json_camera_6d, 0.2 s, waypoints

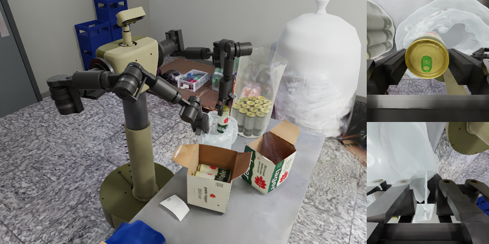R 101 65 1373, 16 45 88, -95 -17 26, 3. L 212 -59 1353, 1 76 64, -61 51 -60, 56. Camera 982, 0 -83 -56
{"right": {"position": [0.101, 0.065, 1.373], "rotation": [-0.267, 0.877, -0.400, -0.951, -0.172, 0.259], "gripper": 0.003}, "left": {"position": [0.212, -0.059, 1.353], "rotation": [0.789, 0.391, -0.474, -0.614, 0.513, -0.600], "gripper": 0.056}}

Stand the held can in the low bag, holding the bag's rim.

{"right": {"position": [0.102, 0.064, 1.373], "rotation": [-0.270, 0.877, -0.397, -0.950, -0.174, 0.261], "gripper": 0.000}, "left": {"position": [0.217, -0.037, 1.368], "rotation": [0.789, 0.387, -0.478, -0.615, 0.514, -0.598], "gripper": 0.041}}
